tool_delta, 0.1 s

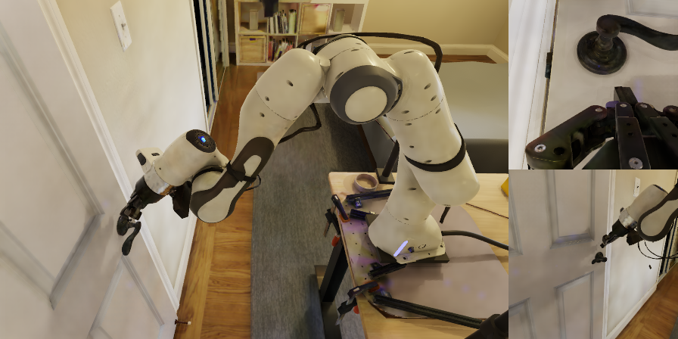R -356 659 522, -71 70 -1, 3 1 -100, 2. Camera 859, 0 69 72, 100 0 0

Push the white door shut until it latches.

R500499501500500500501
